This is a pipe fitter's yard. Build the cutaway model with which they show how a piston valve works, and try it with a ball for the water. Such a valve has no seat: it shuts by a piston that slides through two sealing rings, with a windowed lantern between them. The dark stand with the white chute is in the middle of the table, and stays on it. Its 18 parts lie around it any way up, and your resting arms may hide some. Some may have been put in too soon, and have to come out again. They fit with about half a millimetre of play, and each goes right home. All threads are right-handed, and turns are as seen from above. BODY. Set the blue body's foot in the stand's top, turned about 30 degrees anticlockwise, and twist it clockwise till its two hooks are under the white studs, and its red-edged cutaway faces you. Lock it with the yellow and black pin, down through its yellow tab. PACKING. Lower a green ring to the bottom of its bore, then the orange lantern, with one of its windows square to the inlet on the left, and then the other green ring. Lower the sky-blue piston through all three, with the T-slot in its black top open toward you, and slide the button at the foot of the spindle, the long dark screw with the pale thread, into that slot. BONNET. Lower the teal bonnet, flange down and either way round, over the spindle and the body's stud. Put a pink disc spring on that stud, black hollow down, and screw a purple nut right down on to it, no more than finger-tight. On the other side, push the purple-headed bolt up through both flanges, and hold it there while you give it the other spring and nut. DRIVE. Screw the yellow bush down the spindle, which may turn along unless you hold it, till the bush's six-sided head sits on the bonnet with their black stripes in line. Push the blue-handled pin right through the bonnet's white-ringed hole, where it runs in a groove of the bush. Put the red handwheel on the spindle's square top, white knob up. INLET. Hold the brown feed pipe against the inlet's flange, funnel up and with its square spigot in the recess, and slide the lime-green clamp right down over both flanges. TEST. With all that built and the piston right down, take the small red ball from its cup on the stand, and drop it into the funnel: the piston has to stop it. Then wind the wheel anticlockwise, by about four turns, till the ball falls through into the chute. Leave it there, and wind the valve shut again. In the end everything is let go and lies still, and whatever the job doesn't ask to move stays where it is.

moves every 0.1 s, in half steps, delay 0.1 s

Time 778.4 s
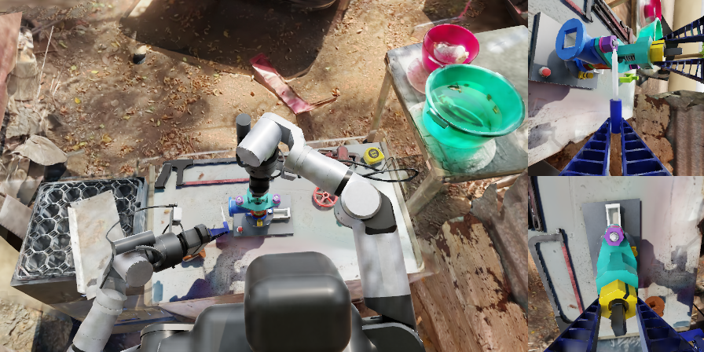C564 R484739355499600499480499402038e540670316 L463744326573548549548413514013e386721235

R500500500500596500490
R500500500500596498490
R500500500500596498490
R500500500500596500490e498506500
R500500500500596500490e496508502
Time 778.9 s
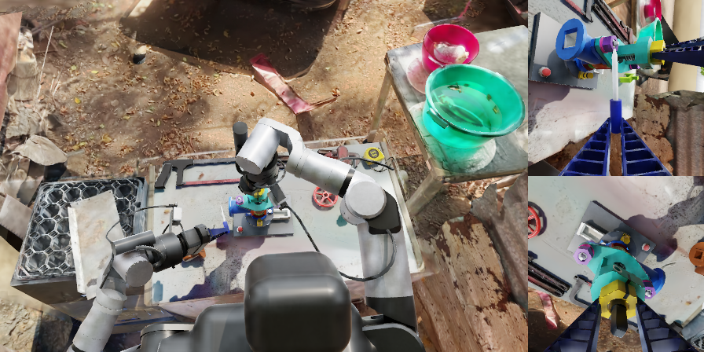C564 R484739355499600500410499457038e541668316 L463744326573548549548413514013e386721235

R498500498500596500490
R498500500500554498490
R500500500500510498490
hold
hold
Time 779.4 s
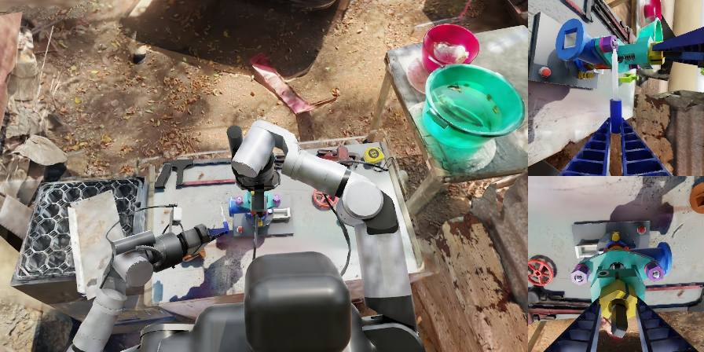C564 R484740354499600499400499498038e540668316 L463744326573548549548413514013e386721235

hold
R500500500500500500514
R500500500500500500514
R500500500500500500510
hold
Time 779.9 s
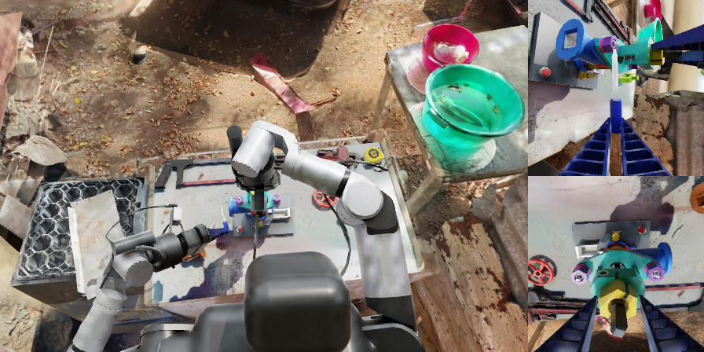C564 R484740354499600499400499498050e540669316 L463744326573548549548413514013e386721235

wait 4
R500500500502456500500
R500500500502410500500
R502502500500400502500
R500502500500400502500
R500502502500400500500
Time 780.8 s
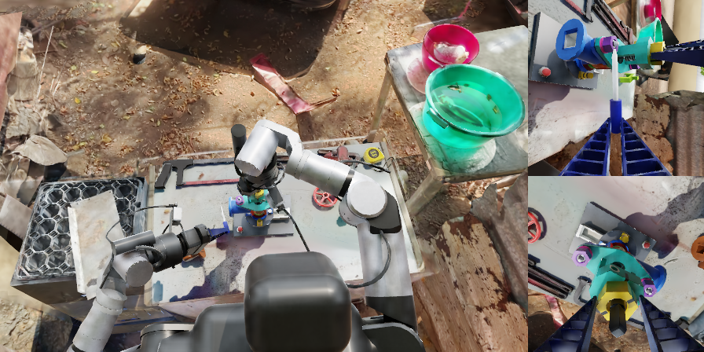C564 R484740354499600500428499431050e542670316 L463744326573548549548413514013e386721235

R502502502500402500500
R502502500500400500500
R502502500500400500500
R498502498500400500500
R500502498498402500500
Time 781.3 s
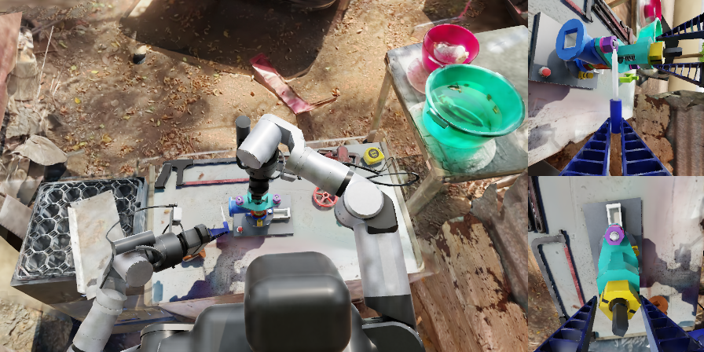C564 R484740355499600501516501401050e539671316 L463744326573548549548413514013e386721235

R500502500498402500500
R500500502500400502500
R500498500500400502500
R500498500500402500500
R500500500502402500500
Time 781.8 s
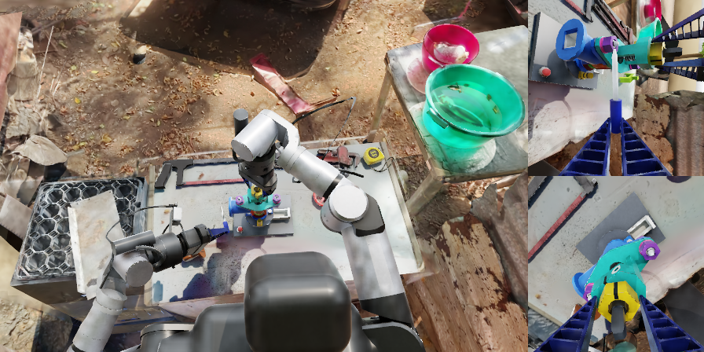C564 R484740354499600499591501458050e531673314 L463744326573548549548413514013e386721235

R500500500502400500500
R500500500500444498500
R500498500500490498500
R504500502
hold
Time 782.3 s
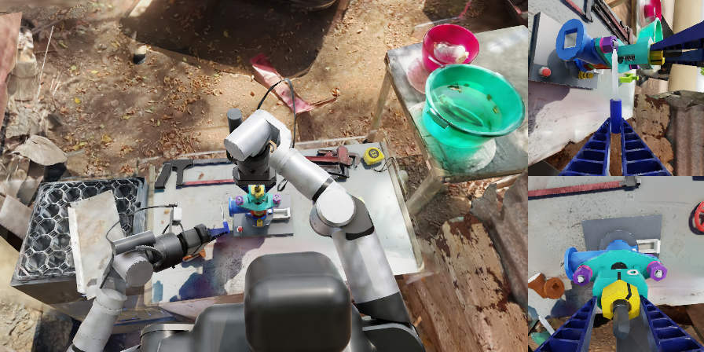C564 R484740355499600500600501500050e526673312 L463744326573548549548413514013e386721235

hold
hold
R502500498498500500476
R502500498498500500476
R502500500500500500486
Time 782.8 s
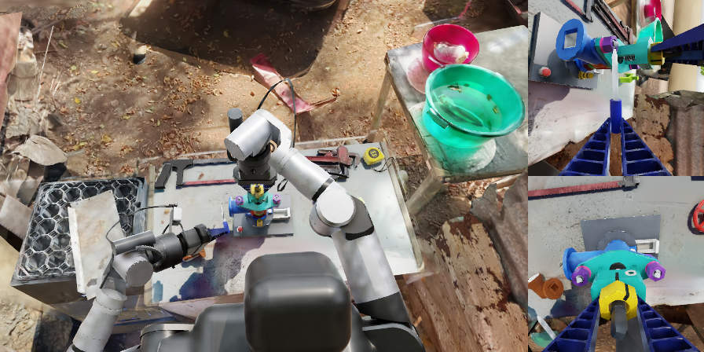C564 R484740355499600499600500499038e527673312 L463744326573548549548413514013e386721235

R500500498500500500489
R500500500500542502489
R500500500500584500489
R500500500498594500490
R500500500498594500490
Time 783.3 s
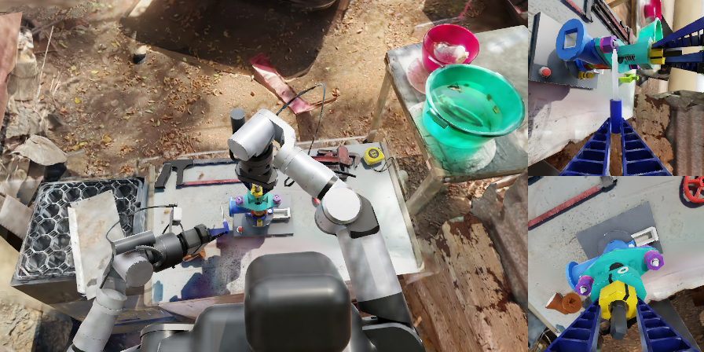C564 R484740355500600499587500451038e531672314 L463744326573548549548413514013e386721235

R500502500500596500490
R500502498500594500490
R500500498500594500490
R500500500500594500490
R500502500500594500490
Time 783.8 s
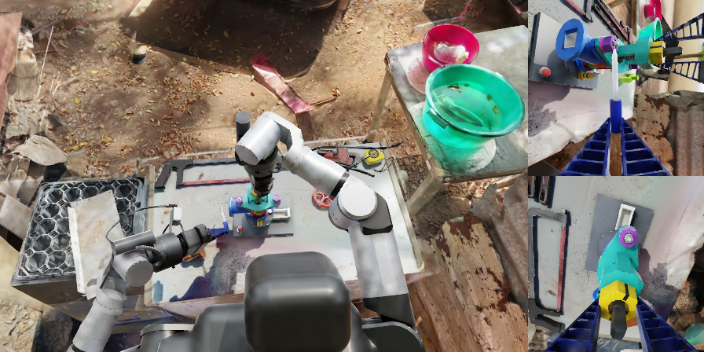C564 R484740355500600500514500401038e538672316 L463744326573548549548413514013e386721235

R500502498500594500490
R500502498500594500490
R502502500500594500490
R500502500500594500490
R500502500500594500490
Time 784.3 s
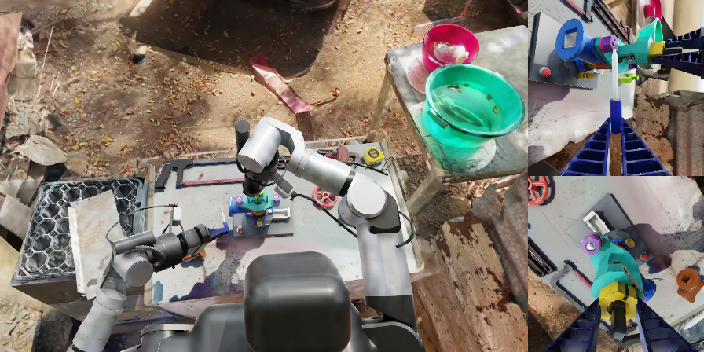C564 R484740355499600499430499429038e542670316 L463744326573548549548413514013e386721235

R500502500500552500490
R502502500500510500490
hold
hold
R500502500500500500514
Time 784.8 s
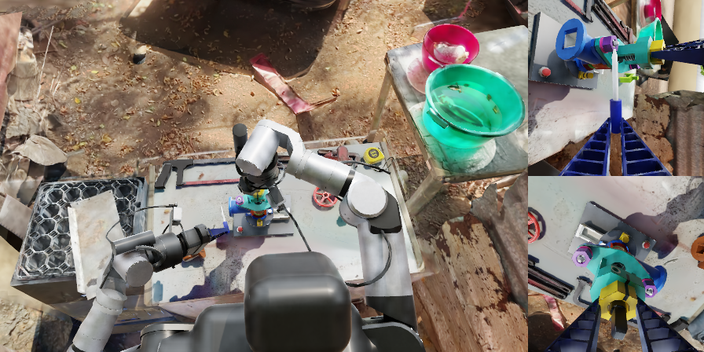C564 R484740355499600500416499446038e542670316 L463744326573548549548413514013e386721235

R500502500500500500512
R500500500500500500508
hold
hold
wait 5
R500476500500500498540 L512500499497502508490
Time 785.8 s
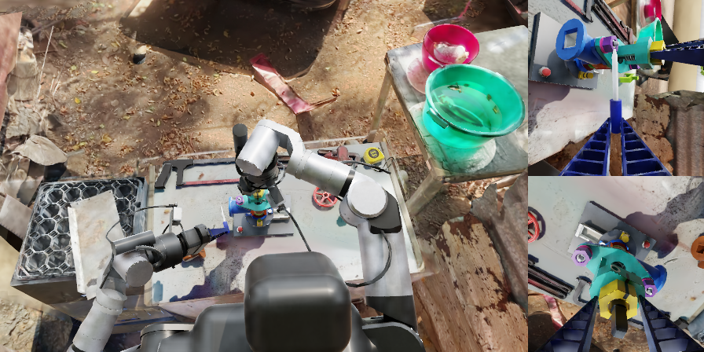C564 R484740355499600500416499446048e542669316 L463744326573548549548413514013e385720237

R500450500500500498540 L524500500497506514490
R508432505502504502540 L536496497498512518490
R519430508500506502522 L538500497498512520490
R525436510500506500509 L536498497498510518490
R537452515502510500500 L536498497498510518490
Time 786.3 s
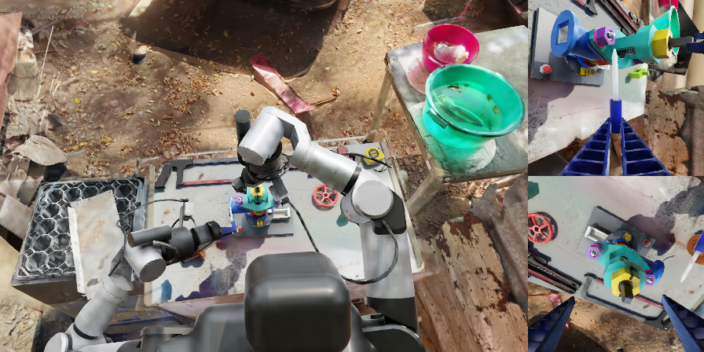C564 R488726355500600499414499449103e544663315 L470744326568560542561422514013e384717248

R554466521502516502500 L538498497498512520490
R562472522500516502500 L538498497498512520490
R537484511500510500500 L524498498501508512490
R539490511500510500500 L526498498499508512490
R555492517500512500500 L530502497496508518490
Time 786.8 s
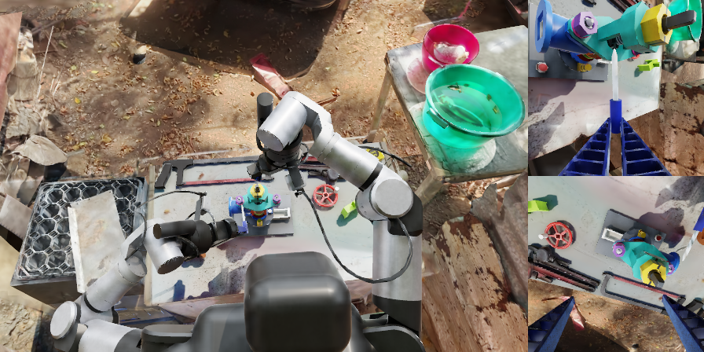C564 R500720360499600500409499459103e552660314 L478745326561570536572432511013e386715264

R570492524500516500500 L538496501498510520490
R543496514500510500500 L524498502499506512490
R543498514500512500500e525486494 L522498502499506512490
R557500517500514500500e533486493 L526504500499508516490
R572498526502516498500 L534498501498510518490
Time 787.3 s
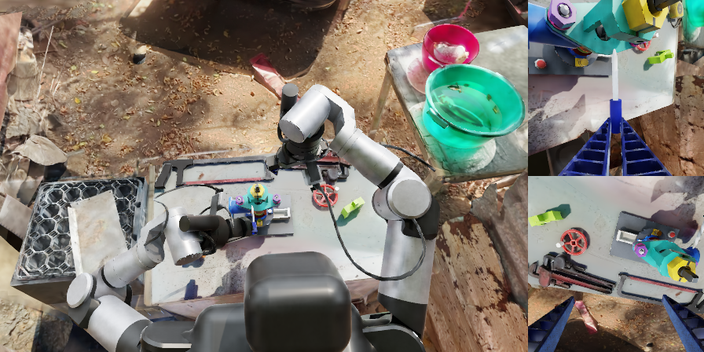C564 R515719365499600500404499471103e560659314 L485744325553579531582443506013e393713279

R541500514500510500500 L520500502499506512490
R541514514500512500500 L515498509499504506490
R553524519500516500500 L515502511499502508490
R564532522500520500500 L519500514499502508490
R537518511500512500500 L511500509
